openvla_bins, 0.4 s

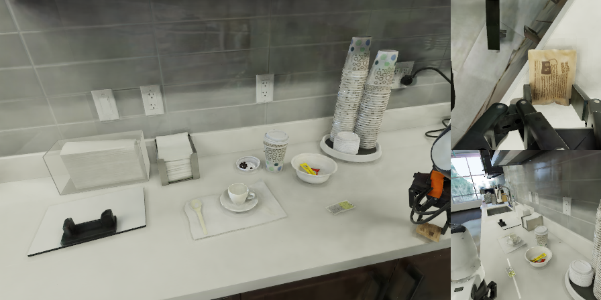R 540 196 645, 7 87 48, -69 -31 66, 48. Camera 527, -5 -88 -48

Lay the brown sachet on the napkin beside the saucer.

45 109 141 129 144 138 24
